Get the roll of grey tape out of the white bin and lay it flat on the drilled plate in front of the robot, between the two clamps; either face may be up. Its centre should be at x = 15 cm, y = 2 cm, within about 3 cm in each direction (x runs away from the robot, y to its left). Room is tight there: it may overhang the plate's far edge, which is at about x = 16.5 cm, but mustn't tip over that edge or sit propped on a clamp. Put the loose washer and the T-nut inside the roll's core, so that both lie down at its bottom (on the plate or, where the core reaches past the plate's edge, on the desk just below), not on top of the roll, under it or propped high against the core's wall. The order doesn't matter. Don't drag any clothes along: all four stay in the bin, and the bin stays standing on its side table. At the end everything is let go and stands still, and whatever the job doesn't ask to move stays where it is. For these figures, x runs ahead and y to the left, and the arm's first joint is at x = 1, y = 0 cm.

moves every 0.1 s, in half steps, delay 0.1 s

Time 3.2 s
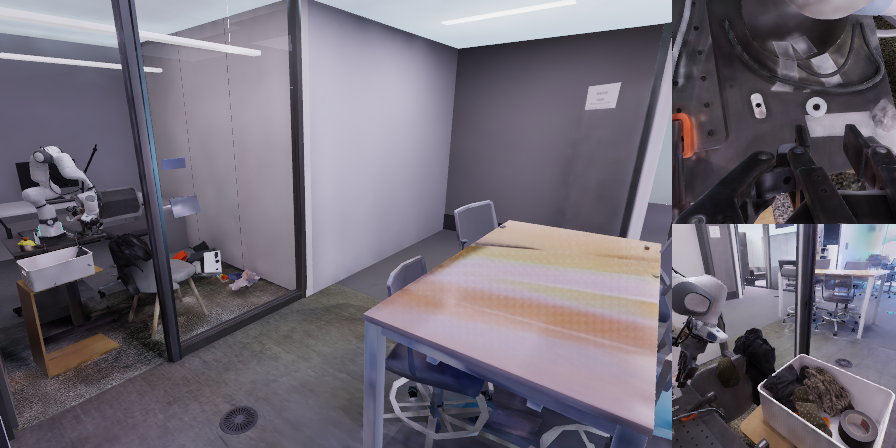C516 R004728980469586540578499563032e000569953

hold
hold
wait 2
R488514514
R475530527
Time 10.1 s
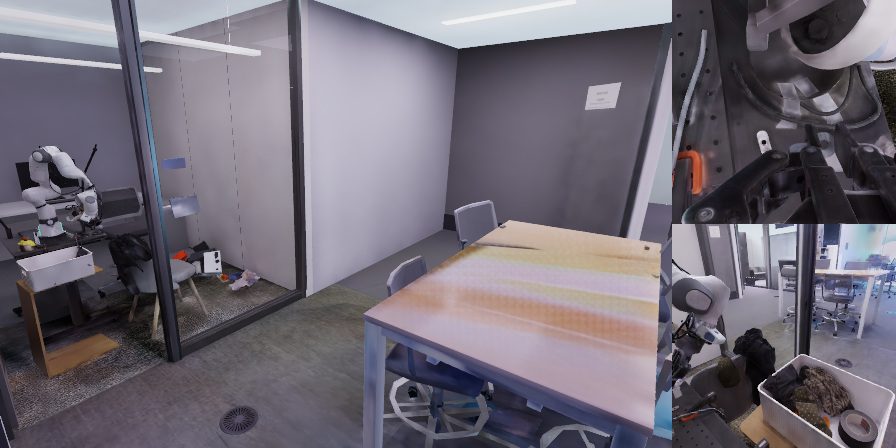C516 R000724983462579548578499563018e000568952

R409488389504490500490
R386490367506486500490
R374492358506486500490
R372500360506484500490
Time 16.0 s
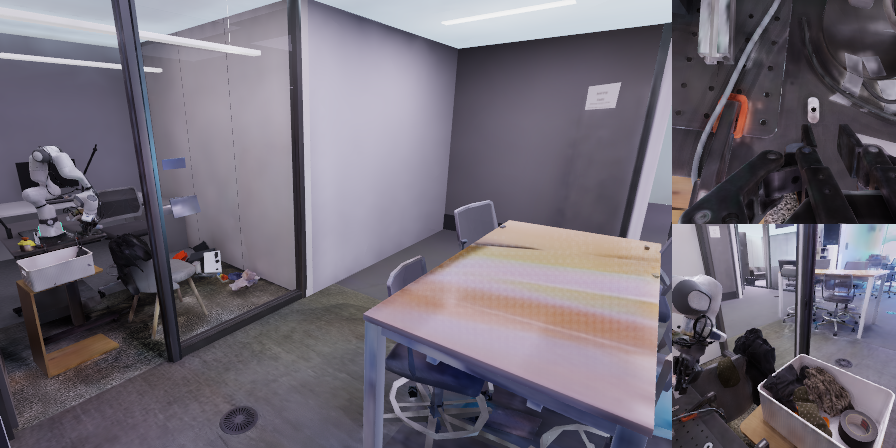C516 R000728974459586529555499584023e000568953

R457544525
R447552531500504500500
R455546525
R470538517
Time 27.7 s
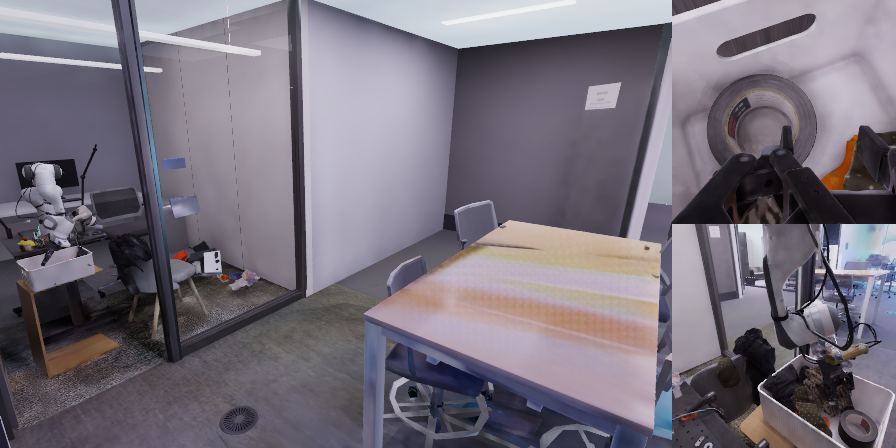C516 R000747846450582473451500587051e000596911

R496498504
R496498504
R496498504
R496498504
R496498504
R496498504
R496498504
R498498502
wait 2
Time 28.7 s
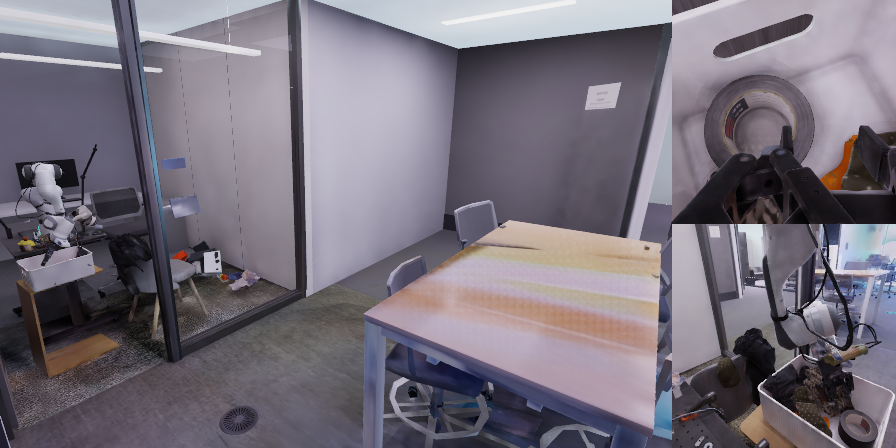C516 R000746846450582473452500588051e000596911

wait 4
R492518494502496500500
R486534488502494500500
R479558475502488500500
R473578465500484500500
R475588463500482500500
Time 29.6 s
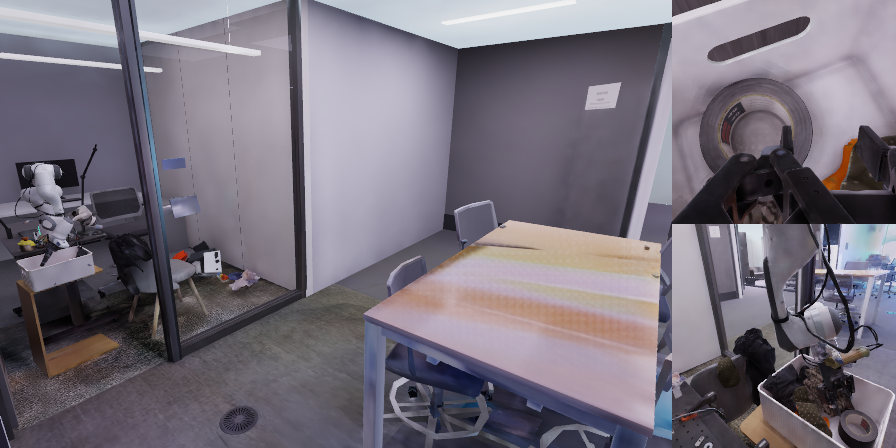C516 R000750846451583473451499587051e000597910

R479588463500482500500
R491582466498486500500
R499574466498490500500
R505570468496492500500
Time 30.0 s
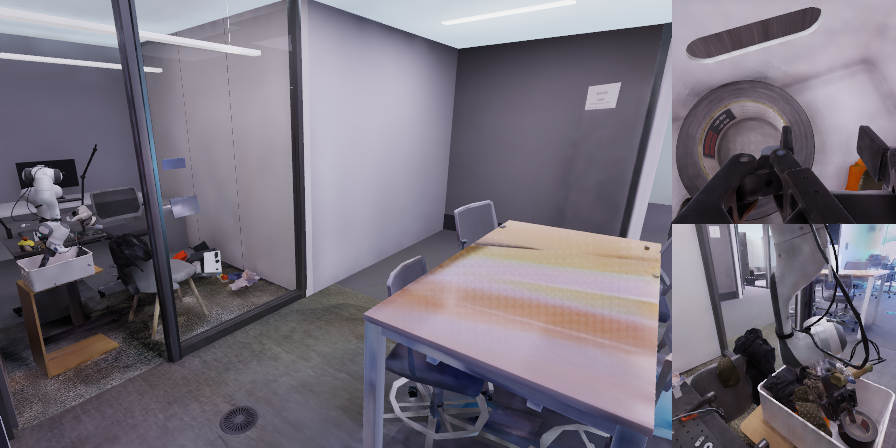C516 R000759844452583472447498585051e000603907

R507568470496494500500
R509560472496494500500
R509554476496494500500
R511544476496494498500
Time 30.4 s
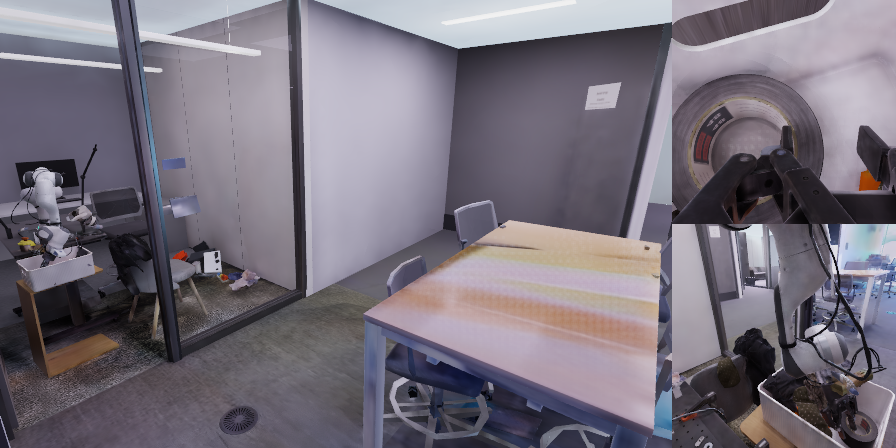C516 R000766843452583472447497585051e000608905

R511538478496494498500
R509532480496494500460
R508528482496494500460
R506526484496494500460
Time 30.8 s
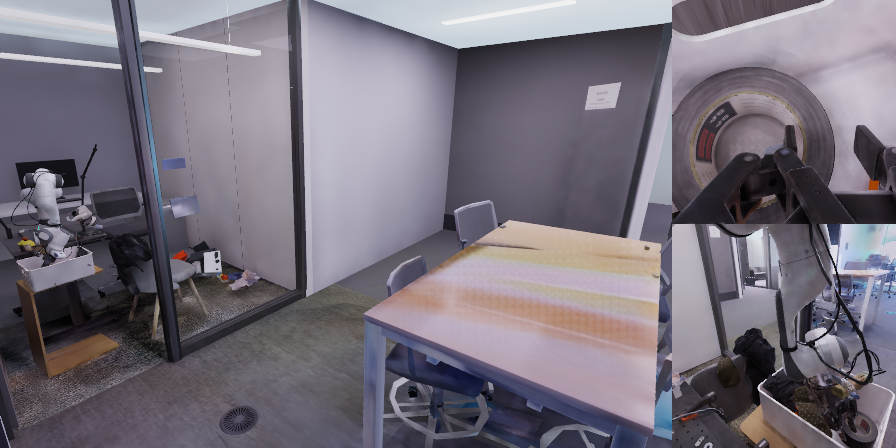C516 R000767842452583472447498585036e000611904

R504524486498494500464
R504524486498494500472
R504524486498494500472
R504524488498494500472
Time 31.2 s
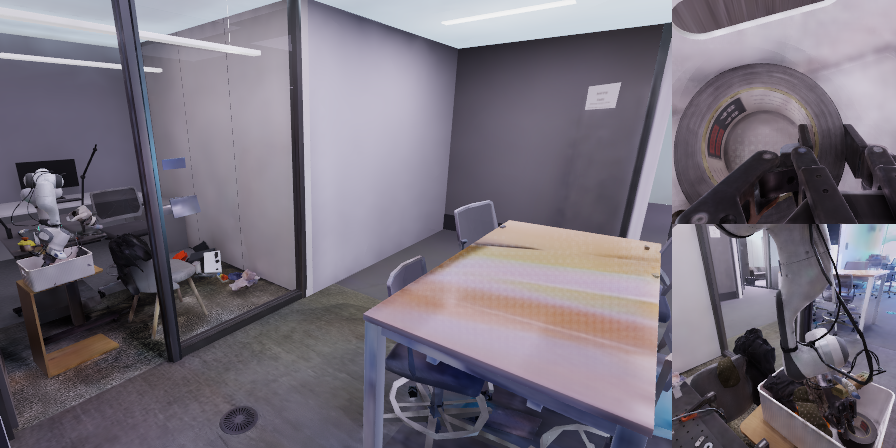C516 R000768842453583471446498584028e000611904

R504522488
R504504490
R506486492
R510458494
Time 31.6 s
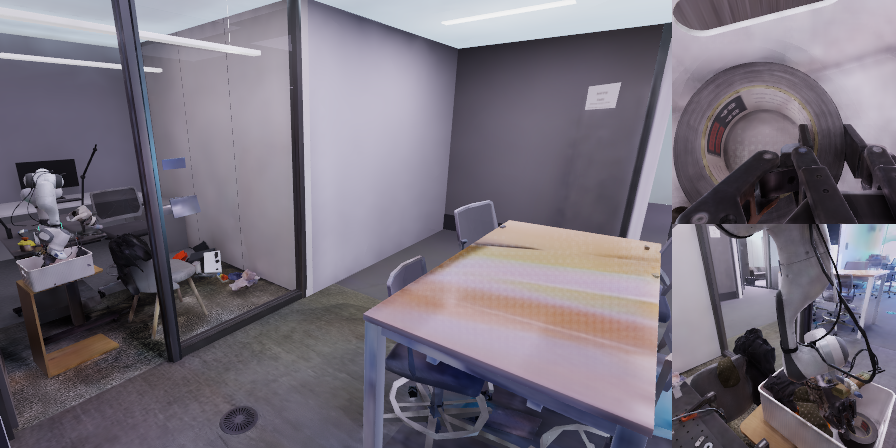C516 R000768841453583470444499583028e000610904

R514428498
R516408500
R514394504
R506408514
R497428522
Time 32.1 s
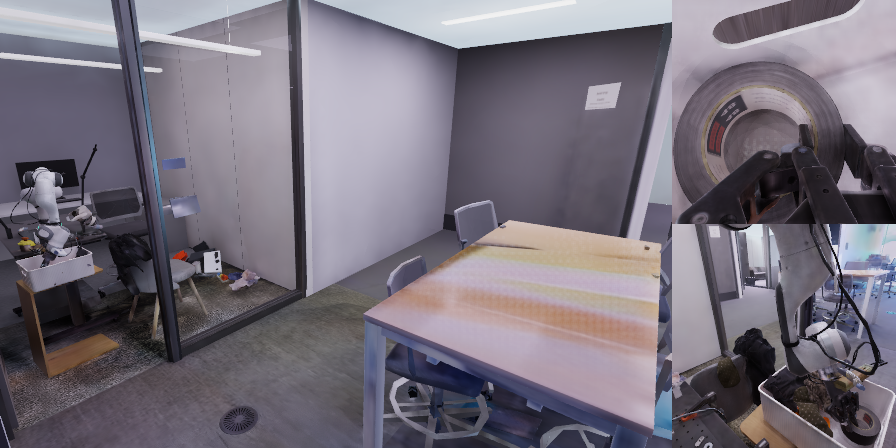C516 R000760838455583467444502583028e000606906

R491448526504502506490
R491460526504502506490
R495468520
R500474510
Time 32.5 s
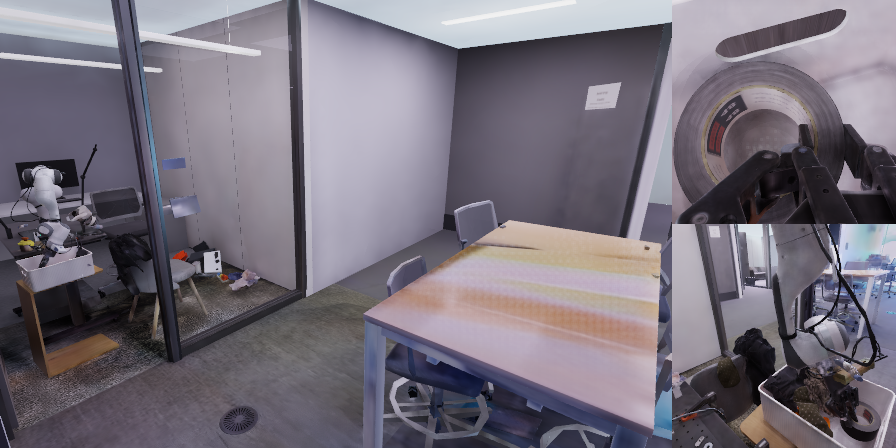C516 R000756841453583469444500583028e000602907

R502482504
R502490498
R500498496
R500504494
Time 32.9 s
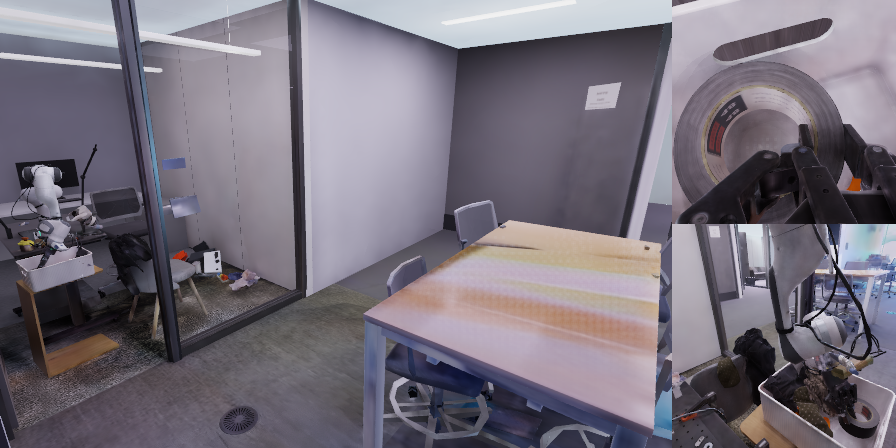C516 R000753842453583469444499583028e000599909

R500506496
R500506496
R500506496
R500506496
R500506496
R500506496
R500506496
R502506494
R502504494
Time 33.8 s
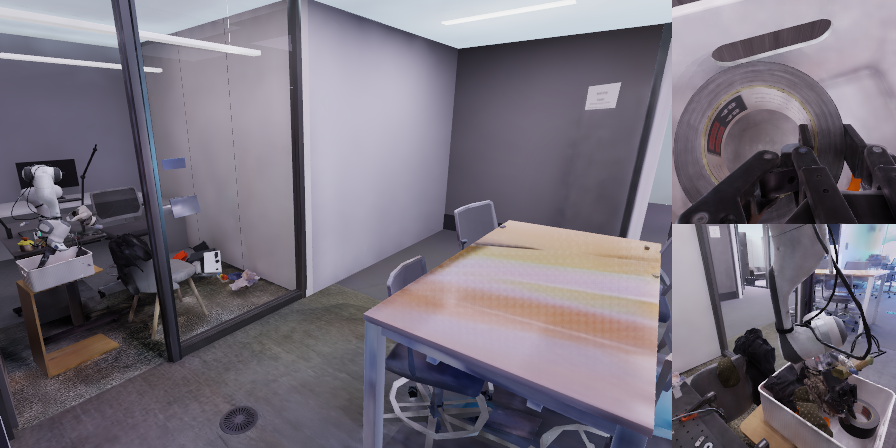C516 R000753842453583469444499583028e000600909

R504502494
R504502494
R504502496
R504502498
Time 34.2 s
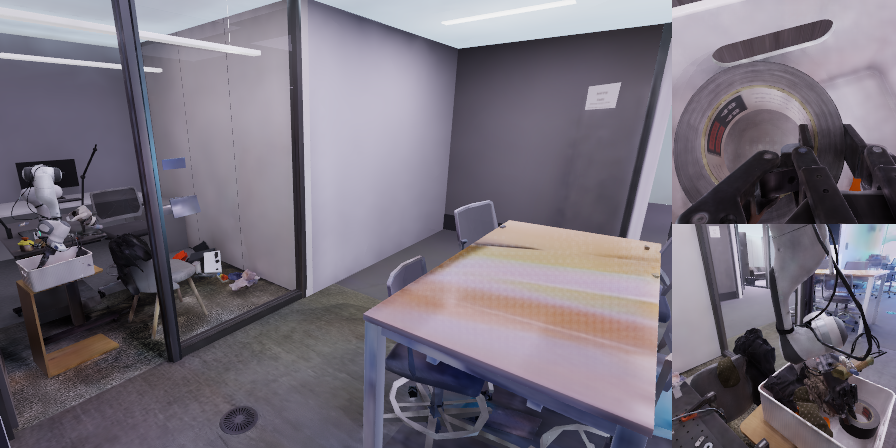C516 R000753842453582469444499583028e000600909

hold
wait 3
R500478506
R500454510
R495404522
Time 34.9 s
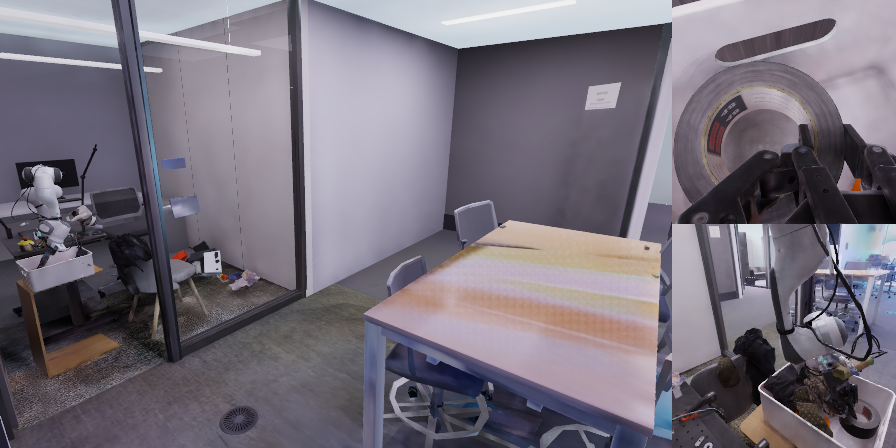C516 R000753841453582469444500583028e000598910

R491354534
R482320564
R476302587
R470330635506520502490
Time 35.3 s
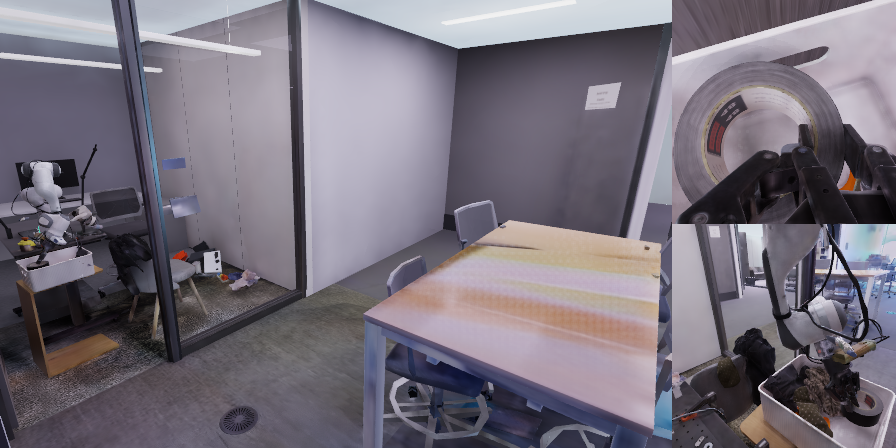C516 R000735843453582468445502584028e000588916

R465362671506540500490
R465406697506552502490
R464438705504558502490
R462458705502562502490
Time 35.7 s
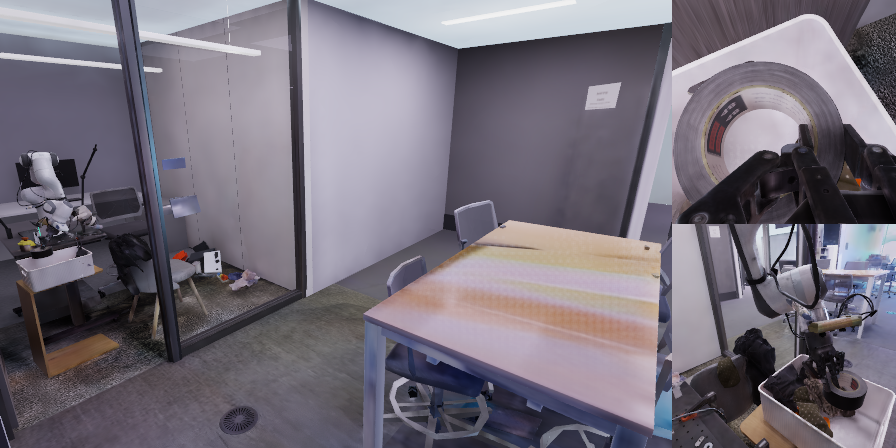C516 R000720867447583482466499594028e000575929

R462466701500564502490
R457468695500566502490
R455466691498566502490
R449468689498558502490
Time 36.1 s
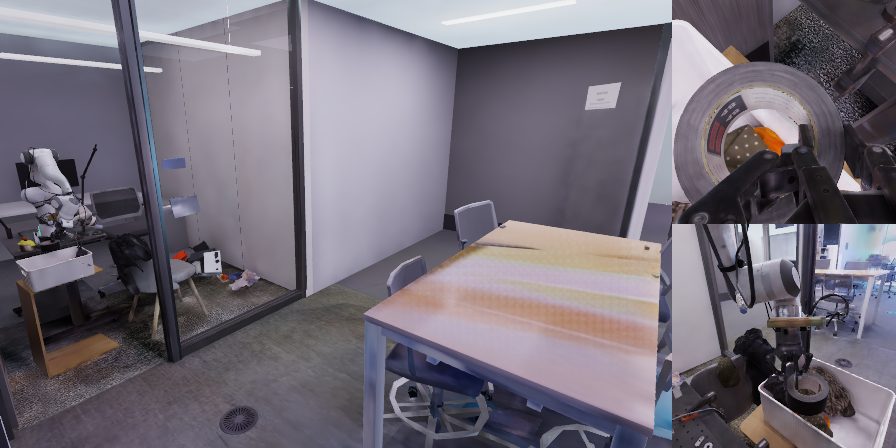C516 R000718896444583502499497600028e000570937

R443470687498550502490
R435476684498544502490
R427480684496544502490
R425484676496542502490
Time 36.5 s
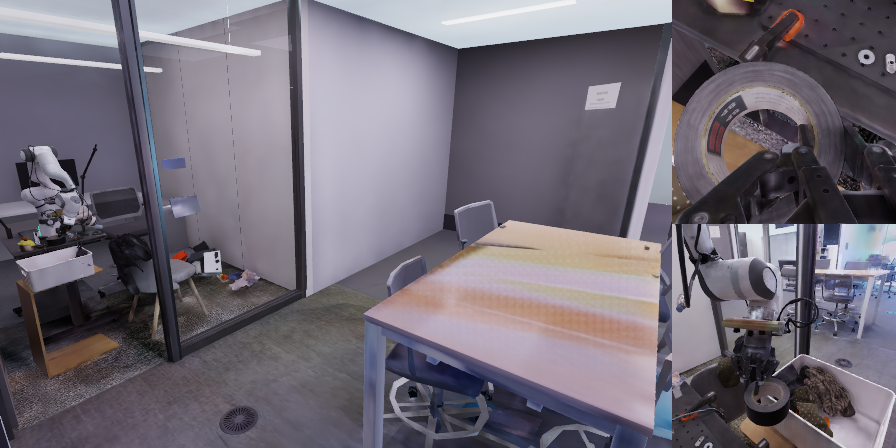C516 R000717923444581517524496597028e000566944

R425488668494540500490
R434502636494532496490
R439516608494526496490
R448530571494516496490
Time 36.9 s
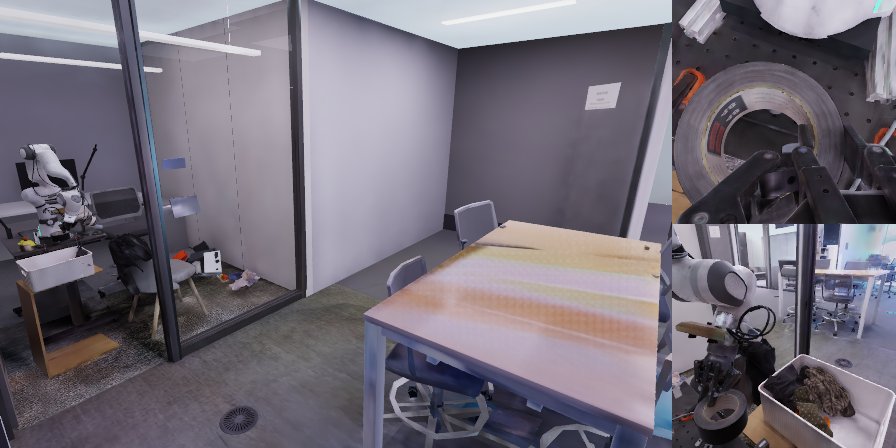C516 R000718946447580526540497591028e000564951

R455542545494510496490
R469536523494504498490
R482530514
R490522508
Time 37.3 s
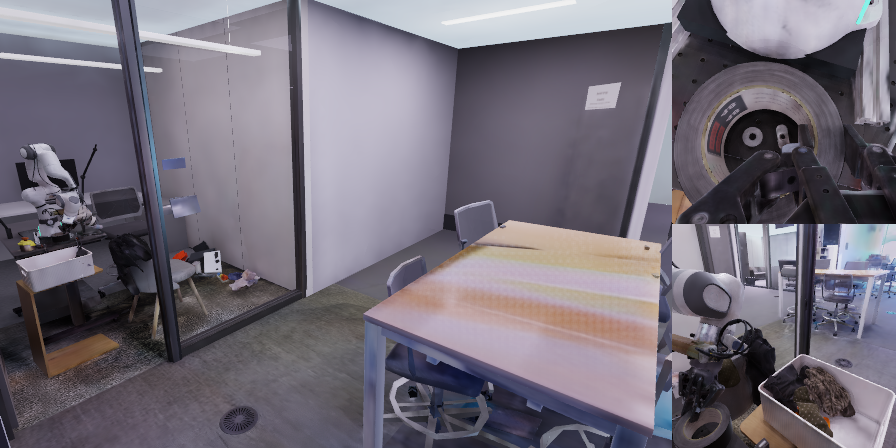C516 R000723951449582527543497590028e000564952

R494518506
R496514504
R496510504
R496506504
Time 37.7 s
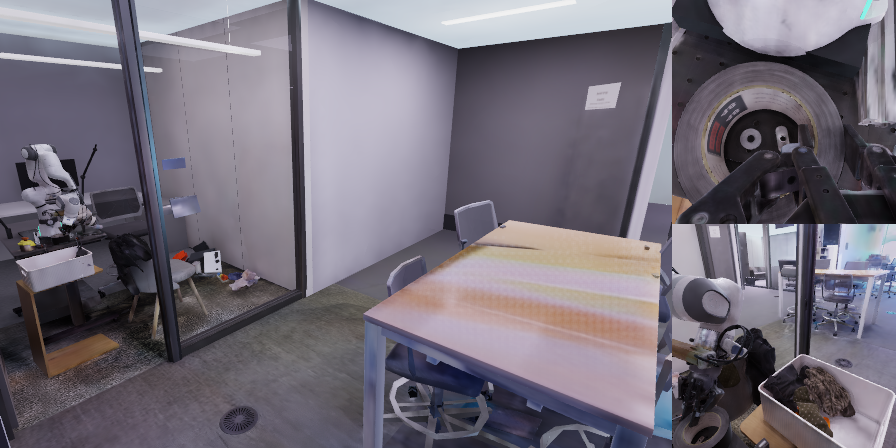C516 R000725951449582527543498590028e000564951

R496504504
R496504504
R496504504
R496504504
R496504502
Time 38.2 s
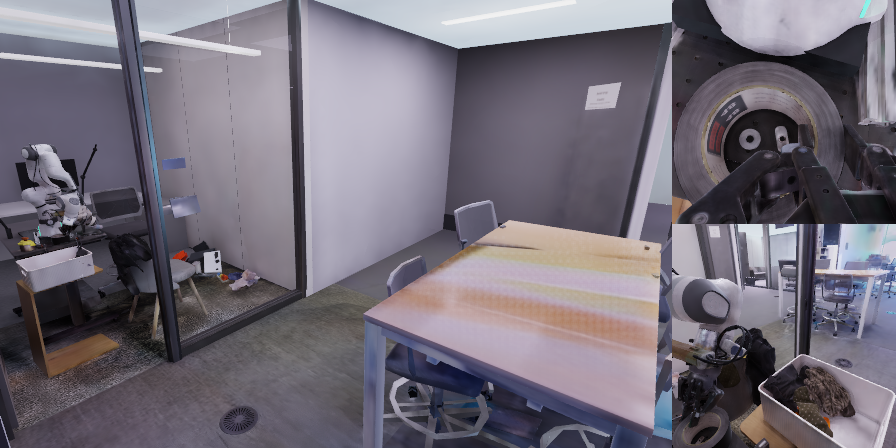C516 R000726952449582526544498590028e000564951

R496504500
R496504500
R496502500
R496502500
R496502500
R496502500
R496502500
R496502500500500498518
